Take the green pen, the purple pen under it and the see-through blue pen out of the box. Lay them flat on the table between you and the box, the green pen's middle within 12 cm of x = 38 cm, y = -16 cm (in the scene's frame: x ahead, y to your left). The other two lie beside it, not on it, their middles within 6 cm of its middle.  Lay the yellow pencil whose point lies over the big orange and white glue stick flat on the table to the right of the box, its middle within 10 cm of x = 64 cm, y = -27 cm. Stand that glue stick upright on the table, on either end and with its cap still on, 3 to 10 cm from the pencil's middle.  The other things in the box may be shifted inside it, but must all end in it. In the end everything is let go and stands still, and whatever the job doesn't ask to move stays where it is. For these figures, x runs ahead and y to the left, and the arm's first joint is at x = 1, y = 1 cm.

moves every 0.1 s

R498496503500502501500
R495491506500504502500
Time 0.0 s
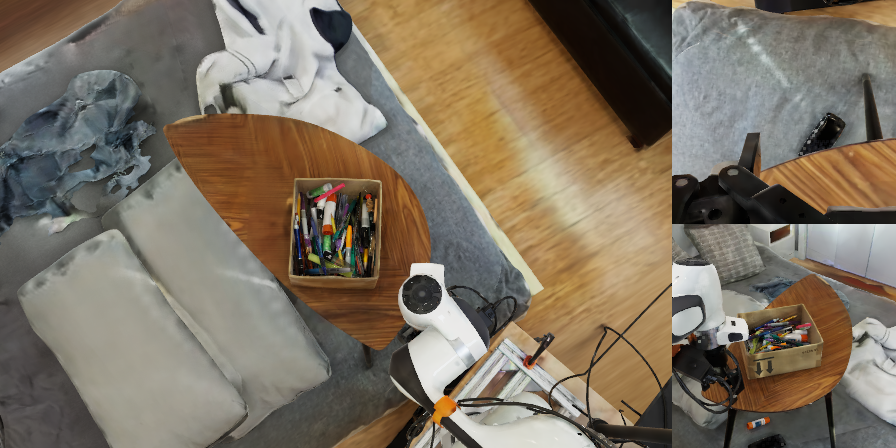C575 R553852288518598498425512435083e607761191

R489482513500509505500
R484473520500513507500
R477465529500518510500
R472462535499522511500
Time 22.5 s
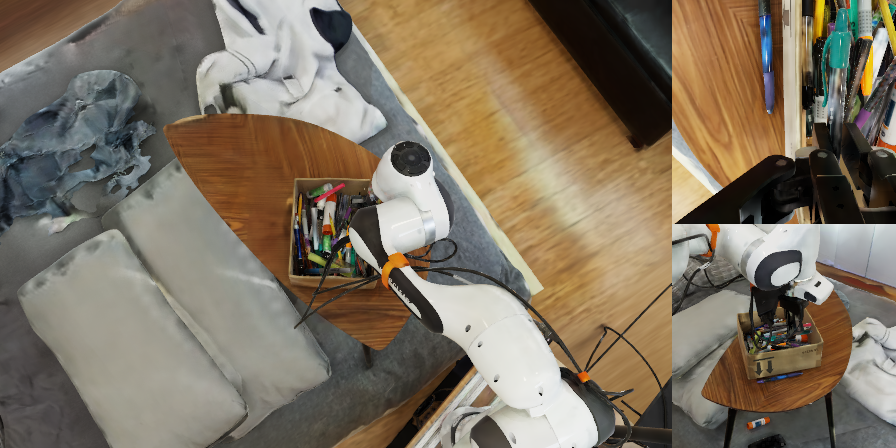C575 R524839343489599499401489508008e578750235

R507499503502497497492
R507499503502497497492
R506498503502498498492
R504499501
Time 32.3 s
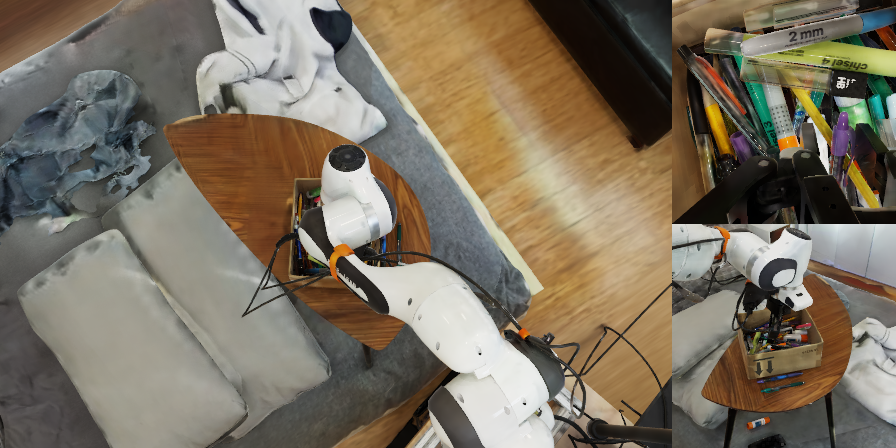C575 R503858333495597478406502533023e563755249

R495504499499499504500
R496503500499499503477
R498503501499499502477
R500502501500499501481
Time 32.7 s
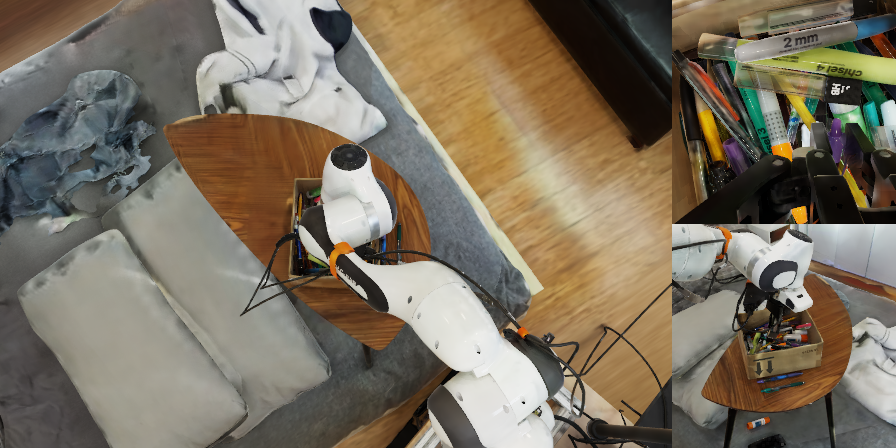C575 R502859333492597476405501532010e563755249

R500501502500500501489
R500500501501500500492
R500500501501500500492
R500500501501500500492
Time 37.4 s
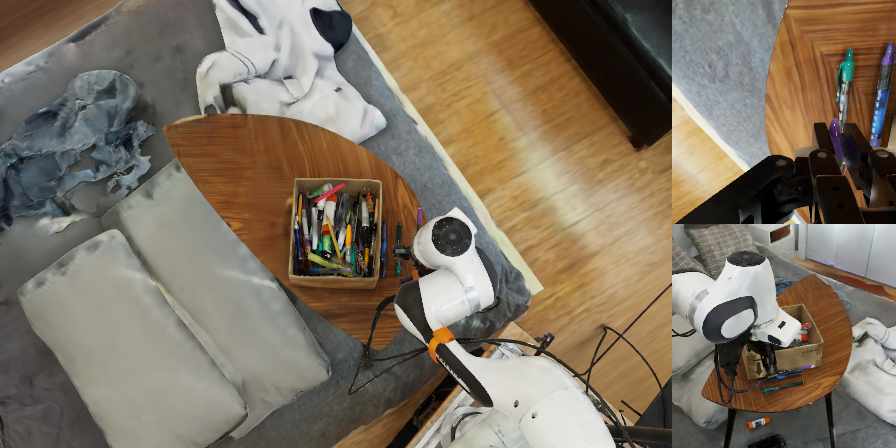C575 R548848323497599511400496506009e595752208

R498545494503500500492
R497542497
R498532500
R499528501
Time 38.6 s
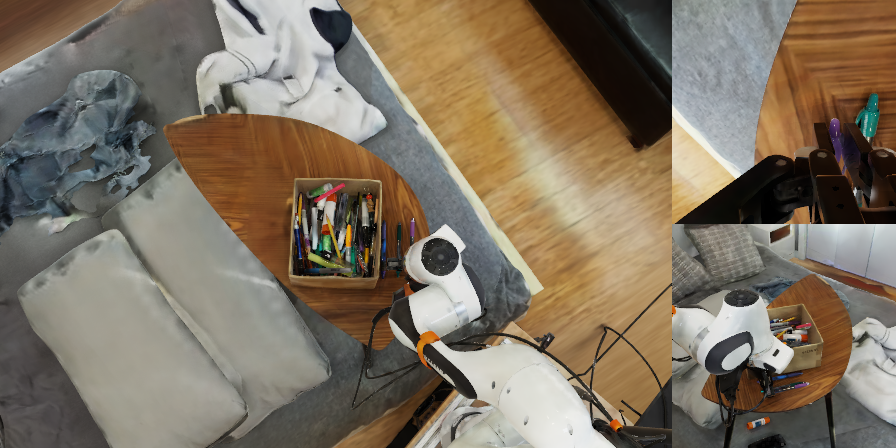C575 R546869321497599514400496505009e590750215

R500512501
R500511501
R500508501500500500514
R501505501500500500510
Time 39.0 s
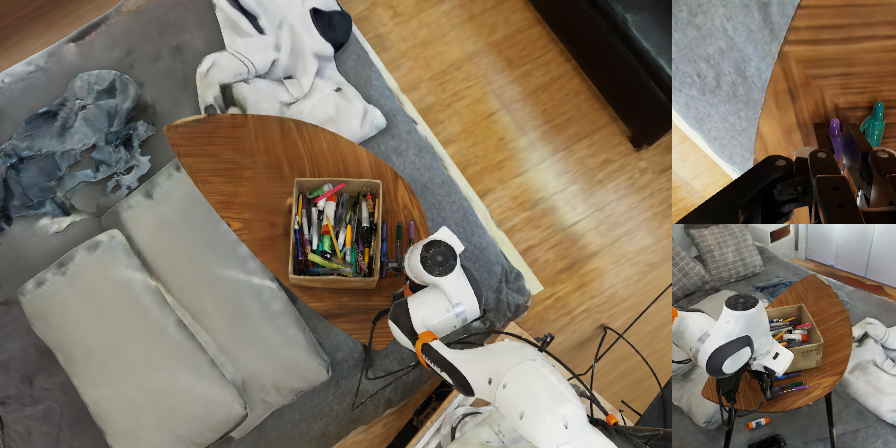C575 R546872321497599513400496505013e589750217

R501503501500500500510
R501502501
hold
hold
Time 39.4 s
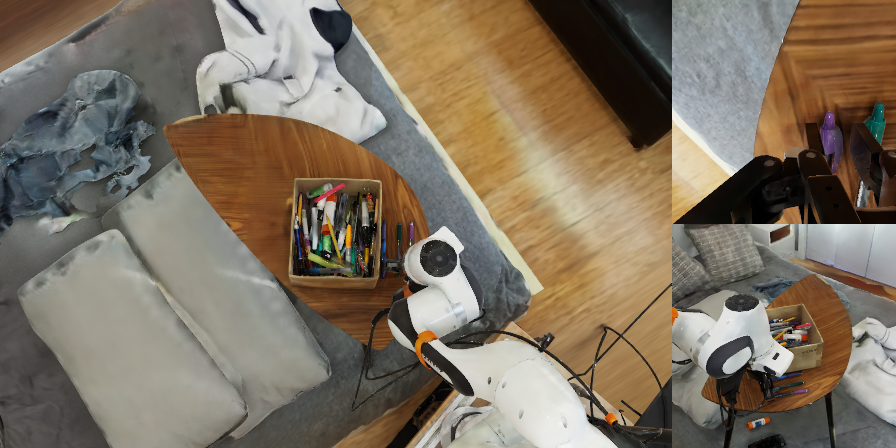C575 R546872321497599514400496505019e589750217

hold
hold
hold
hold
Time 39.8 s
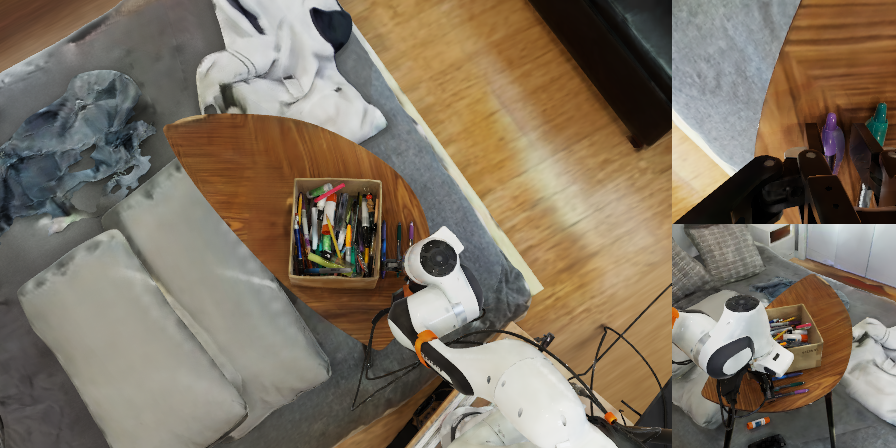C575 R546872321497599514400496505019e589750218

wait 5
R499489499
R499478497
R500461497501498500500
R500446495501497499500
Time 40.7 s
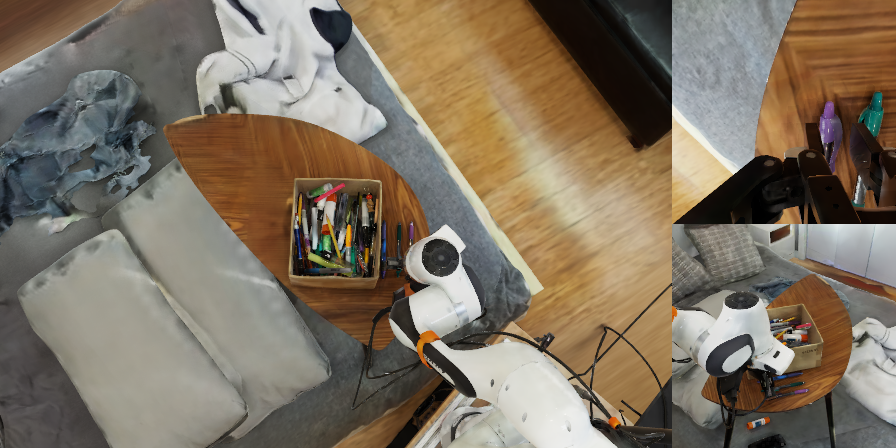C575 R546870322497599515400496505019e590750216

R500430494501494499500
R500419493501492499500
R489418495501488499500
R477422497502485499500
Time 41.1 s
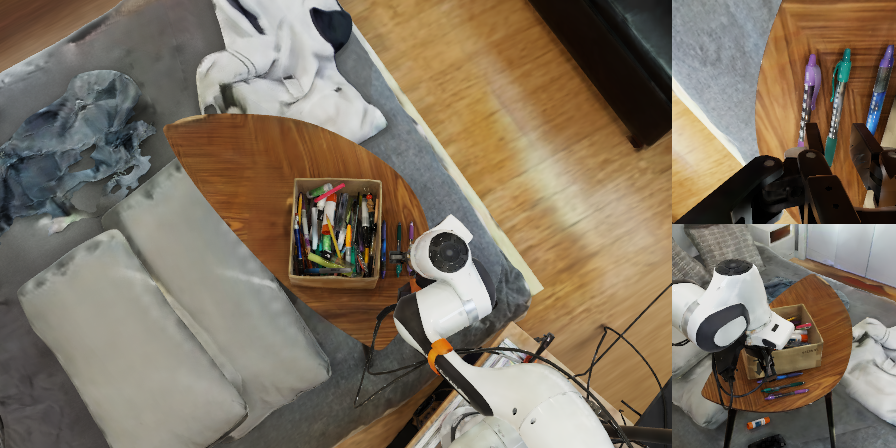C575 R546850322496598517400496500019e596753206

R455447502502483498500
R438470506502482498500
R426493510501481497500
R421507515500481497500
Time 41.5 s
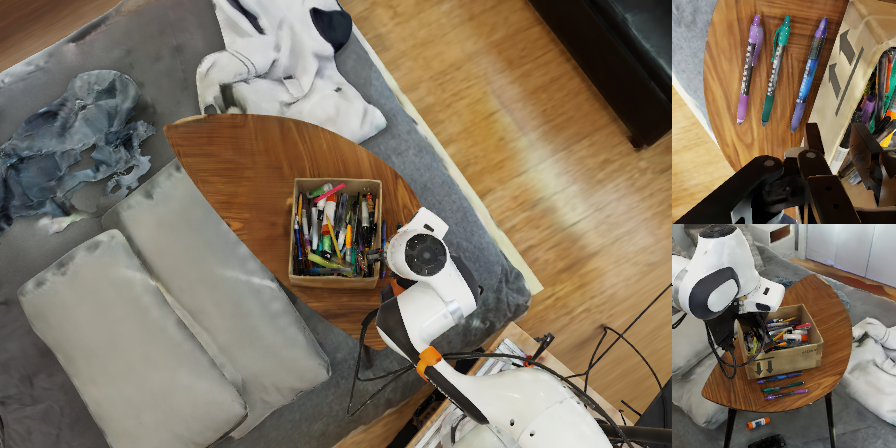C575 R530837324494597523402498482019e596753208

R423524521500484498500
R427537525499486498500
R440545524498490499500
R450548522498492499500
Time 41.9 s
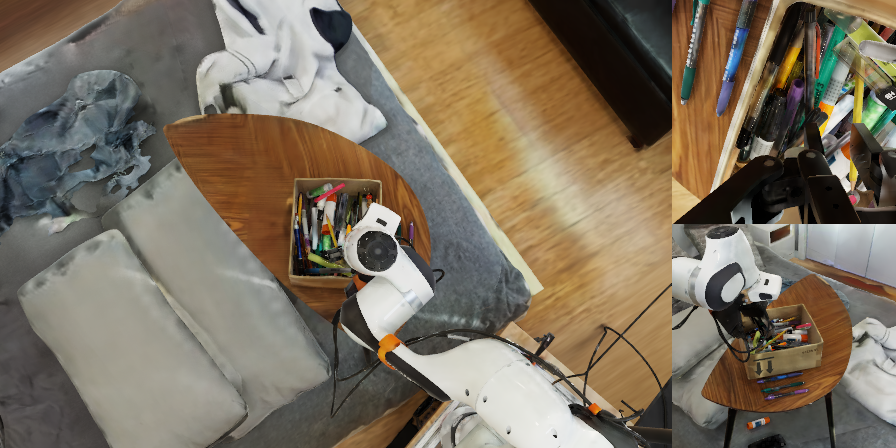C575 R513845328493597524404500471019e586749220

R463538517498495500500
R473527512498496500500
R481512507498497501500
R486502504498498501500
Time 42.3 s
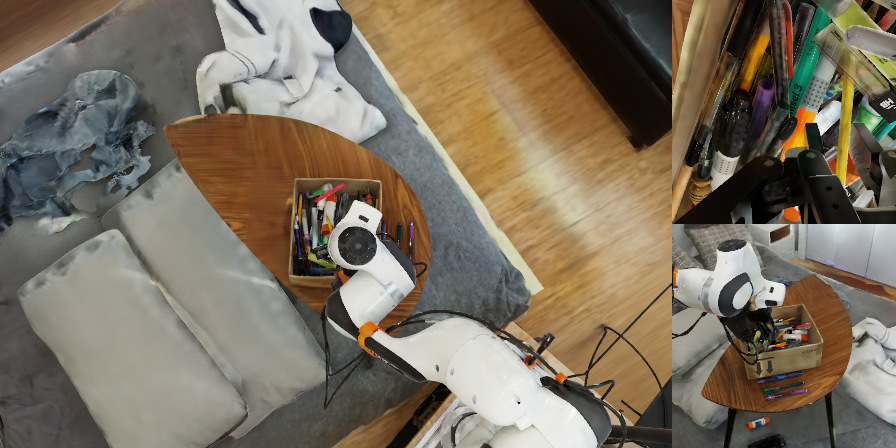C575 R506857333494597523405502468019e577749230

R489496501
R490495500
R491496499
R492497498
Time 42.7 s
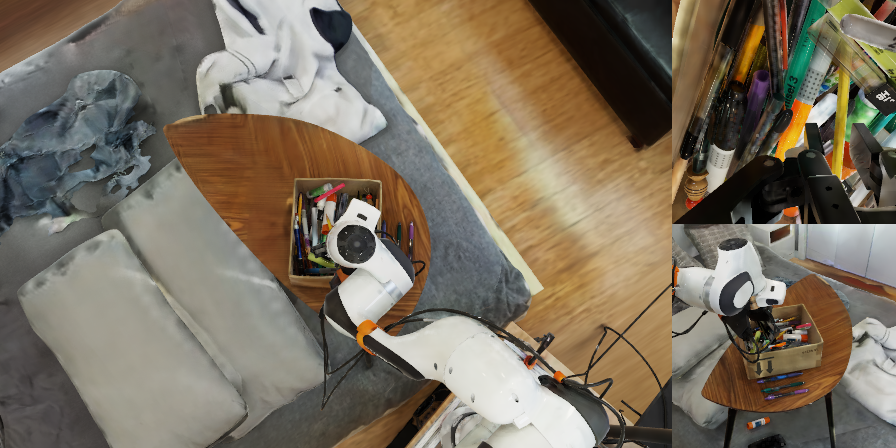C575 R504856334493597524405501467019e577749231

R493498498
R496499498
hold
hold
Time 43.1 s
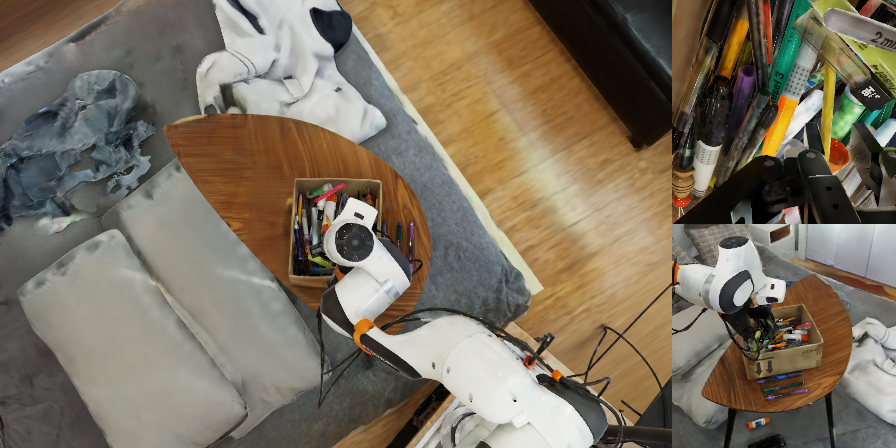C575 R503856333492597522406500466019e576749231

R502500499
R502500500
hold
hold
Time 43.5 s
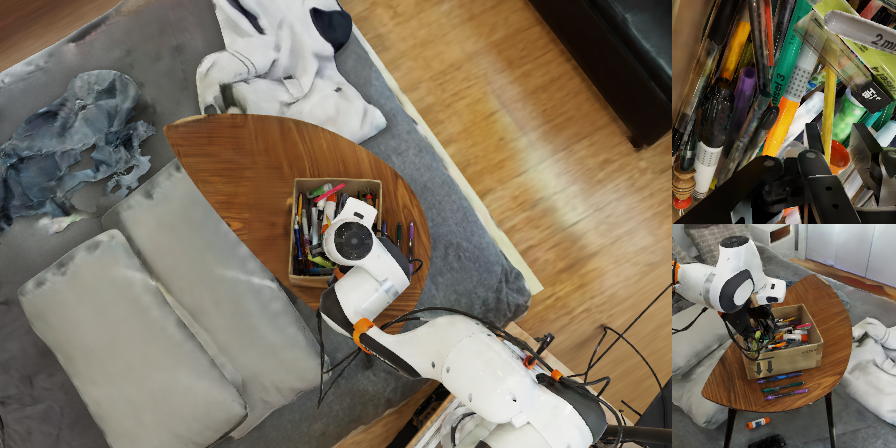C575 R503856333492597522406500466019e576749231

hold
R501503500503501501500
R500505500505502502500
R500509501507503502500
R500513501508504503500
R501515502507503502500
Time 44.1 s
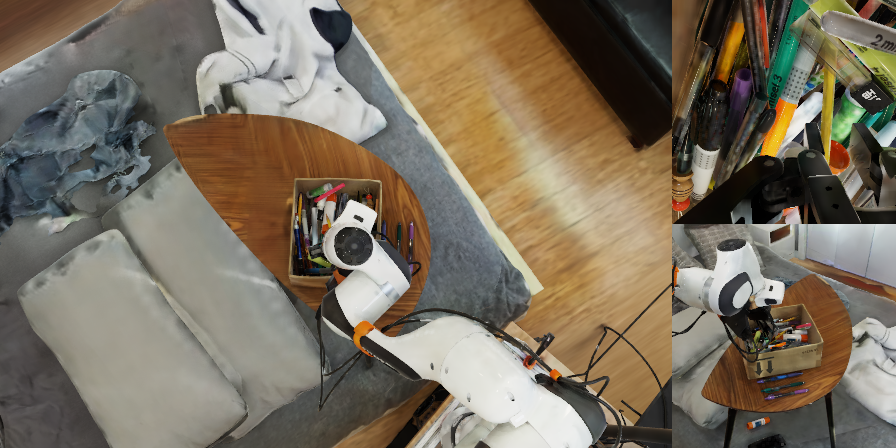C575 R502858333492597525405500468019e576750231

R501515502506503502500
R501513503505502502500
R500510503504502501500
R500509503504501501500
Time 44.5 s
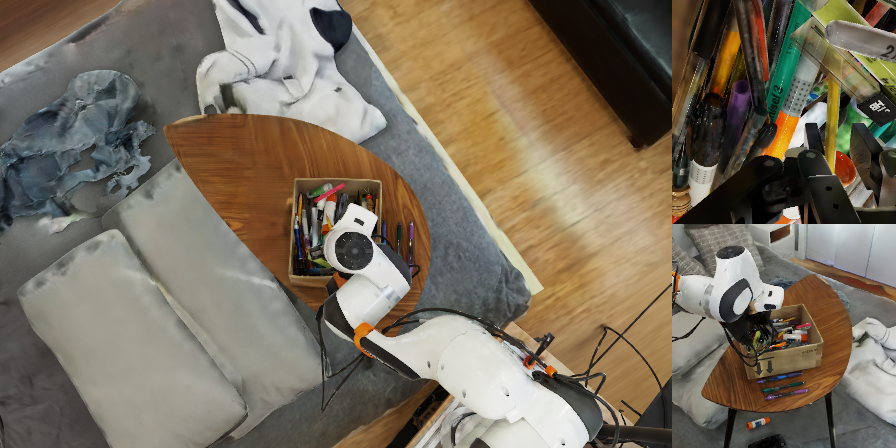C575 R502861334491596526405500468019e575750232

R500509503504501501500
R500507503504501501500
R500506502504501501500
R500504502503501502500
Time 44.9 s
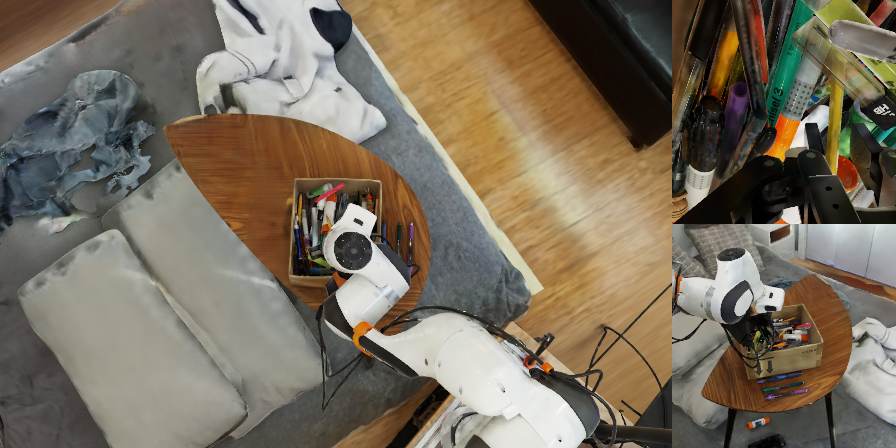C575 R502862334492596526405500468019e574750233

R500503501503501502500
R501502501503501502500
R501502501503501502500
R501502500503501501482
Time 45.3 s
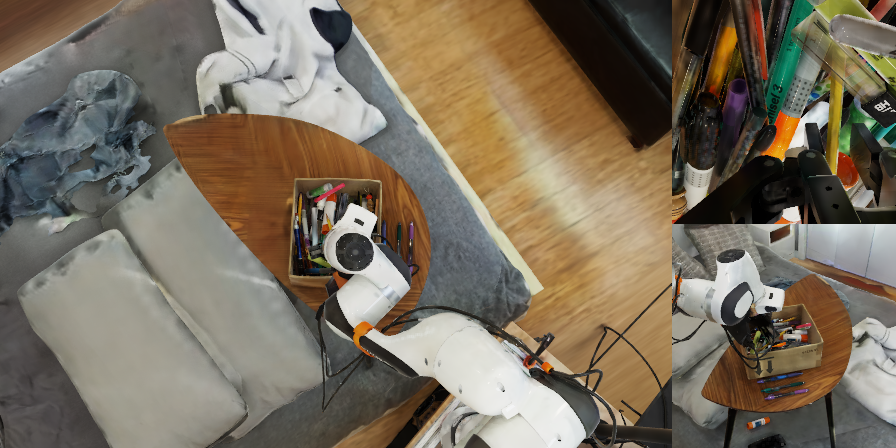C575 R502862335491596527405500468019e574750233

R502501498502501500482
R502501497501501500485
R500501496500500500491
R500501496500500500493
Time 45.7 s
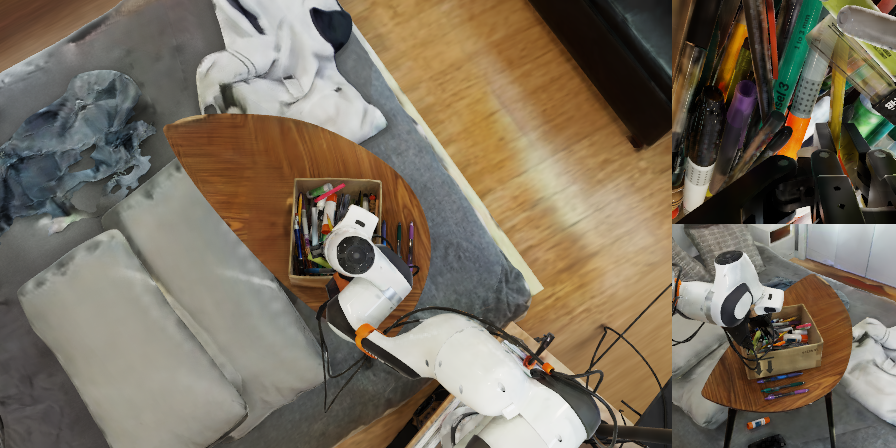C575 R502862335490595530405500469007e574750233

R501501496499500500494
R501501496499500499494
R501501496499500499494
R501501497
R501501497
R501501497
R501501497
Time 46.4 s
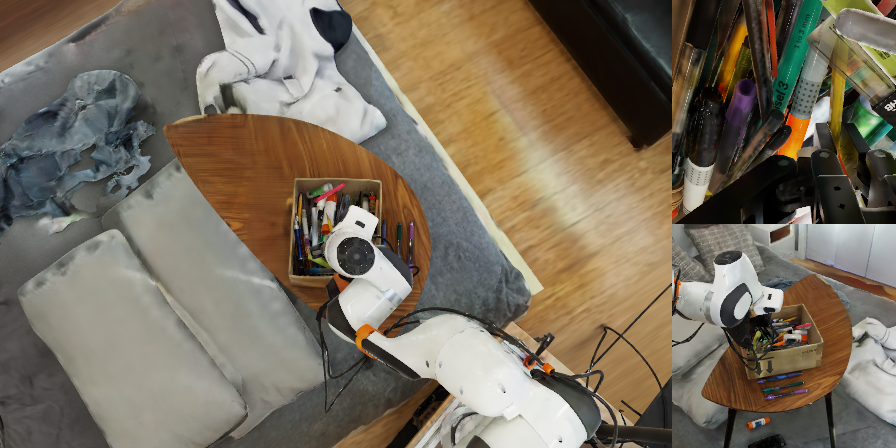C575 R502862335490595530405500469007e574750233

R501502497
R501502497
R502502497
R502502498
R502502498
R502496498
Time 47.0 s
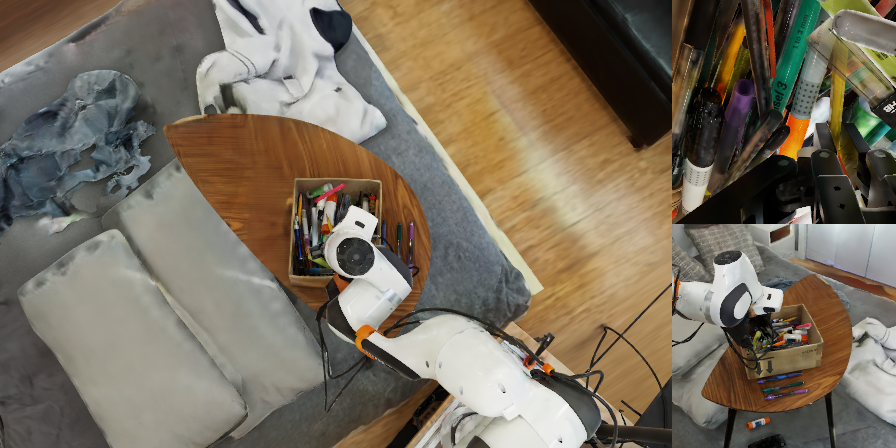C575 R502862335490595530405500469007e574750233

R502491498
R499485505
R496480514
R492473527
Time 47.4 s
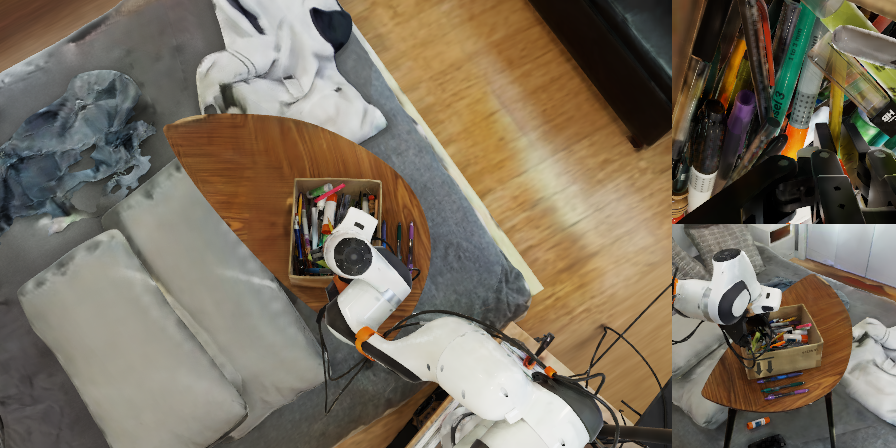C575 R503862333492596528405501469007e575750232

R487467538
R485457544502498502494
R484451548502495502494
R484446548502493501494
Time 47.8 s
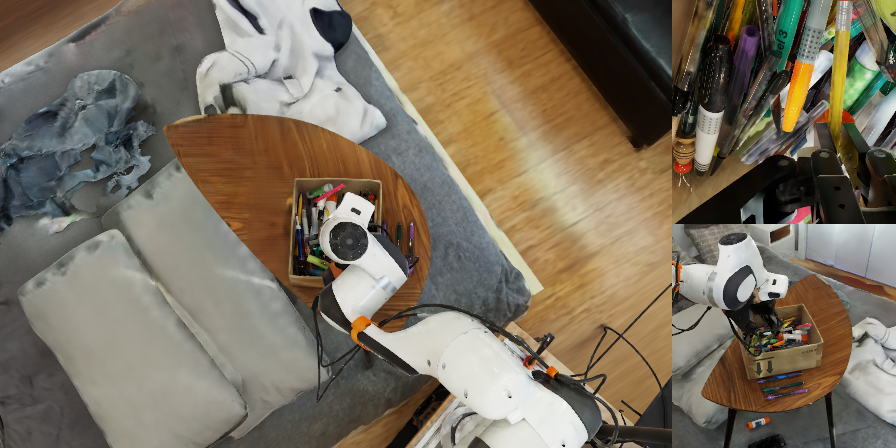C575 R501852340493596528405502469007e574750233

R484443546502492500494
R486452540502493500494
R487462534501494501494
R489475528501495502494
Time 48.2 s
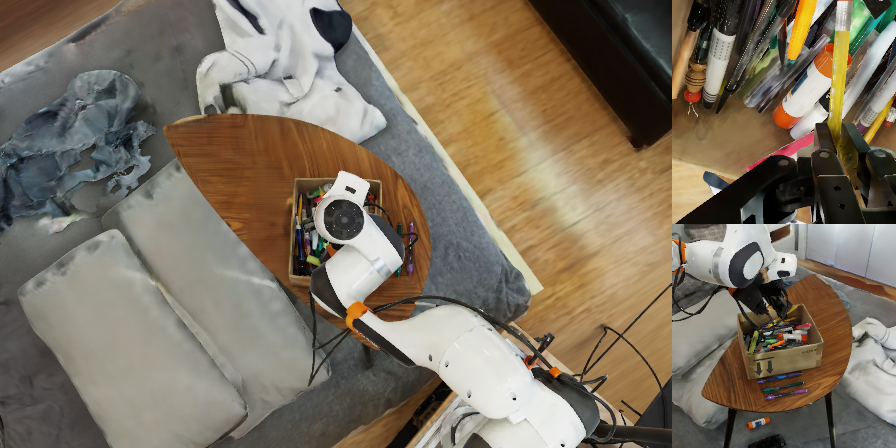C575 R499841345493596529407504465007e574750234

R491484524501496502494
R493489521501497502494
R493490520501497502494
R494489519501498502494
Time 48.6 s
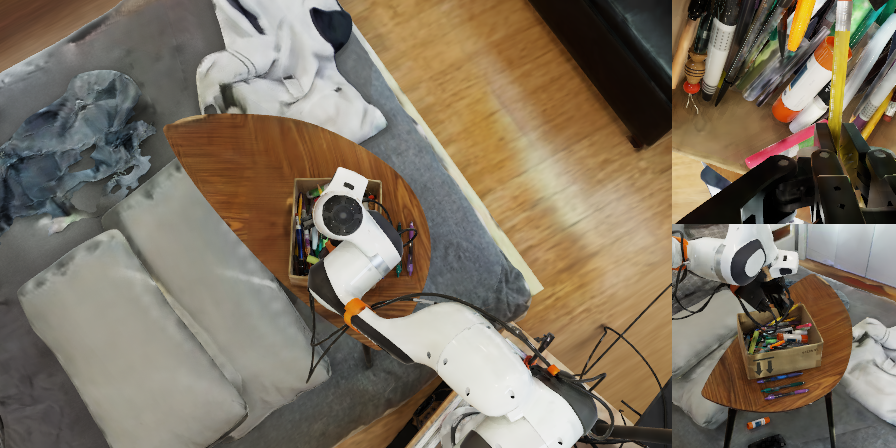C575 R499840346493596528407504463007e573750235

R494488519501498502494
R494489517501498502494
R495492512
R496496506
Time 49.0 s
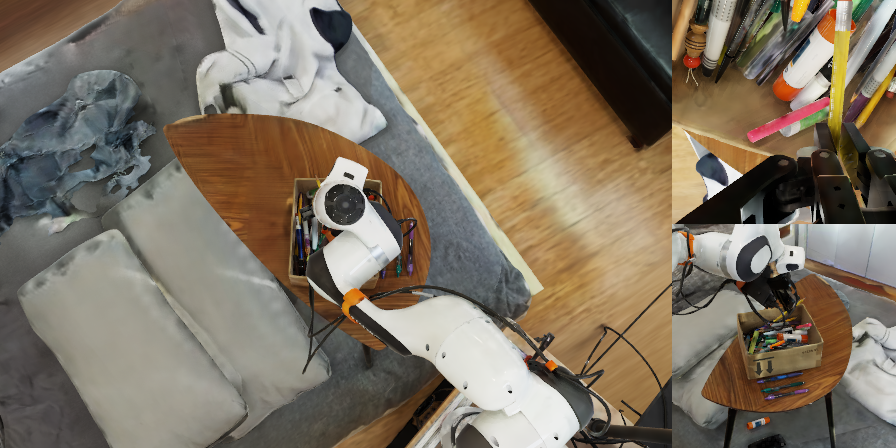C575 R497837351491595529408503462007e572750237

R497499501
R499500499
R500500498
R501500498
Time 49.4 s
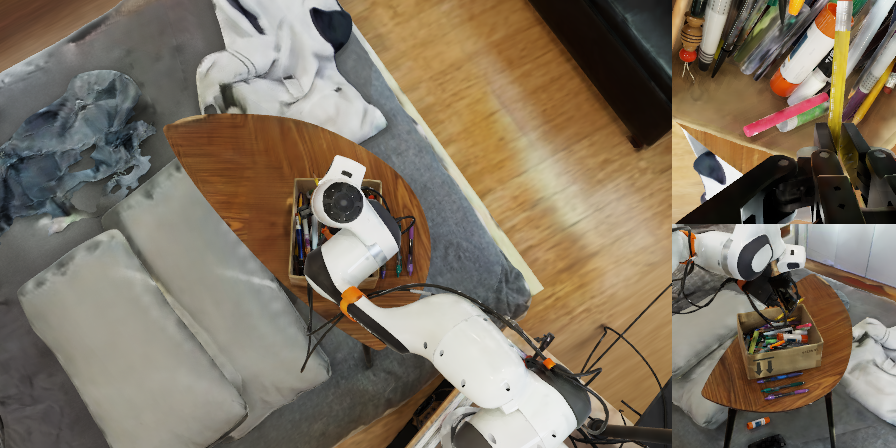C575 R497837352491595529408503461007e571751238

R501500498
R501500498
R501500498
R501500498
R502500498
R501500498
R502499513498499499494
R502498528496497498494
R501497531496496498494
R499497543496495498494
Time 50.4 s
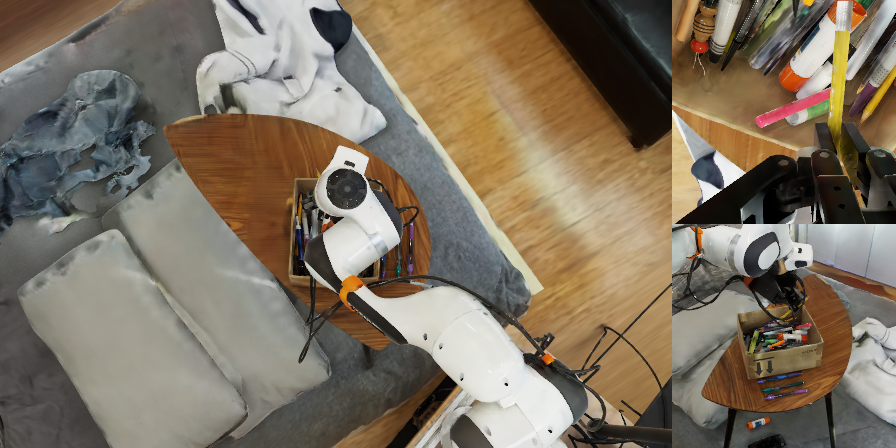C575 R498836356491596526409502459007e569751240

R497499549495494497494
R497500555494494496494
R497501548495495497494
R496501551495495497494
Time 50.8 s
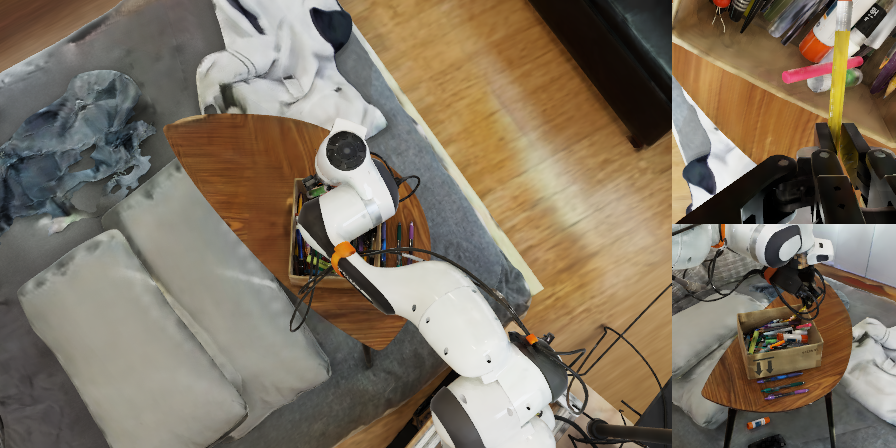C575 R499835367492598520411502455007e563755250

R496501553495495497494
R497499558494494496494
R497499550496495497494
R497509551495494497494
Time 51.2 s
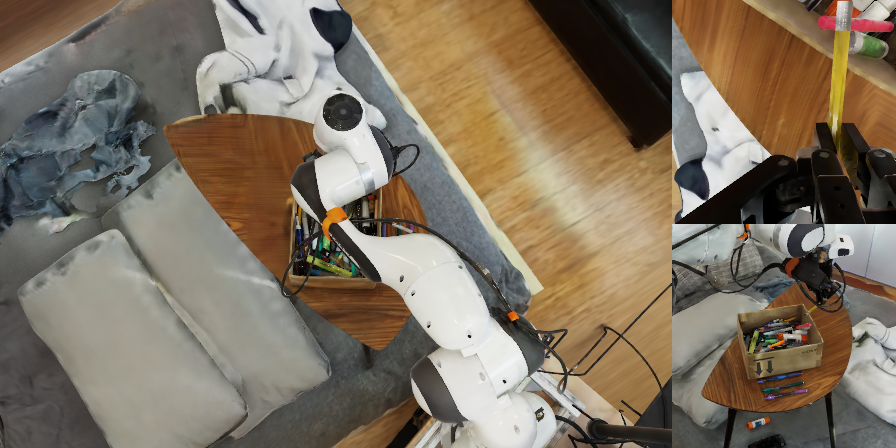C575 R499834377494599514413502450007e558760259

R497517551494493496494
R498523554493493496494
R497535546493493496494
R497545536494494497494
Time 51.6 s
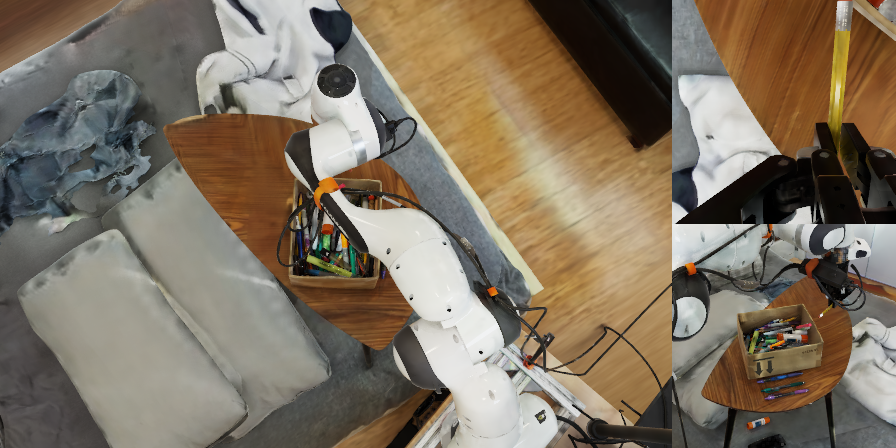C575 R499840388497600506417501444007e552772273

R496551526495495497494
R496540519496496499494
R497538514497497499494
R499537512497497500494
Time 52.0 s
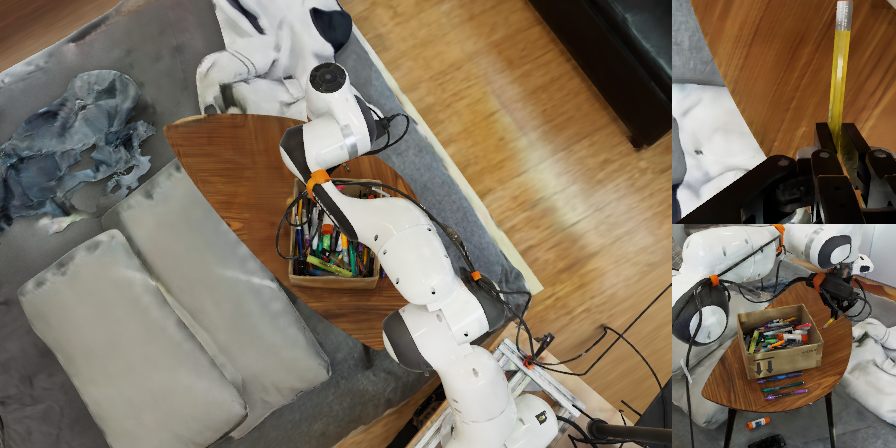C575 R498854391500600501420501440007e548780280

R501533510498498500494
R501533510
R500530511
R499528512
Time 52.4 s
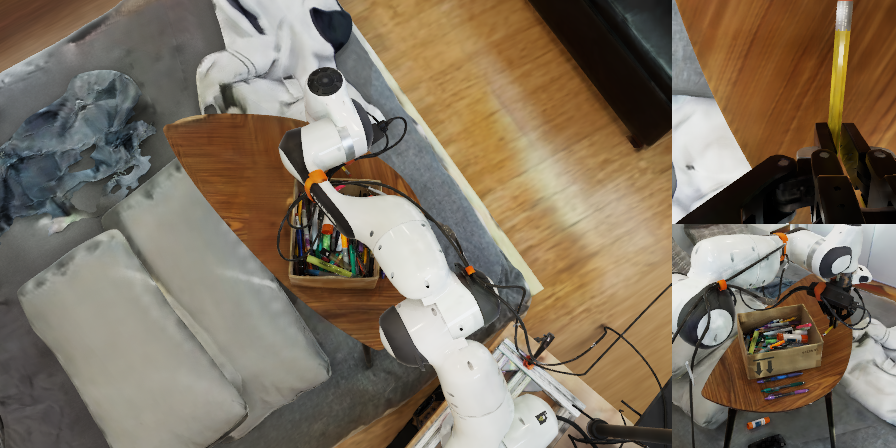C575 R499862390502600498421501439007e547783282

R499525512
R500522511502500502494
R501519509502500502494
R501517509502500503494
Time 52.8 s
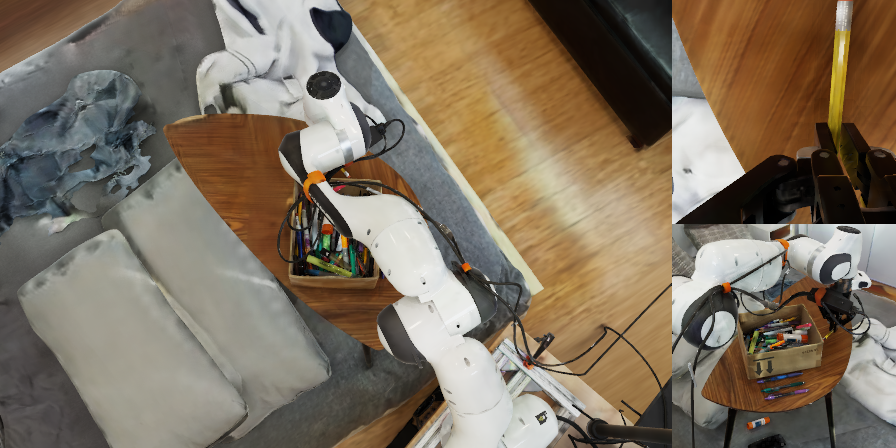C575 R498867391502600498421501438007e546785283

R501515509502501503494
R501515508502501503494
R501516508502501502494
R501515508502501502494
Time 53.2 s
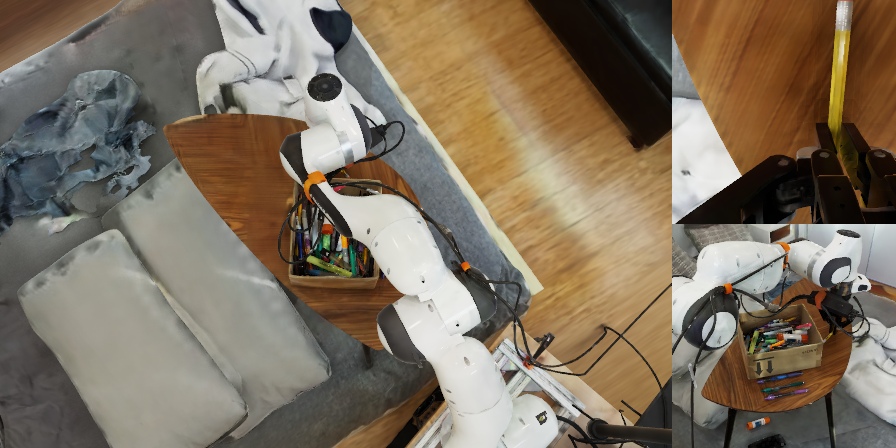C575 R498870391502600498421500438007e546785284

R501513508502501502514
R501510508502501502512
R501508508502501502511
R501507508502501502500
